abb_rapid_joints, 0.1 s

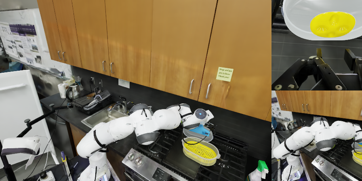R joints 123 -52 -129 -87 -5 157 -52, 815 -196 366, 65 30 -70, -42 91 0, 47. Camera -210 -722 1145, 52 74 -42, 82 -58 0
MoveAbsJ [122.8,-52.5,-128.6,-87.1,-4.6,156.5,-52.4], vmax, fine, tool0;
g_MoveTo 46.7;

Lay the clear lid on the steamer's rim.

MoveAbsJ [126.1,-54.0,-130.3,-84.2,-5.3,155.6,-51.4], vmax, fine, tool0;
g_MoveTo 45.9;
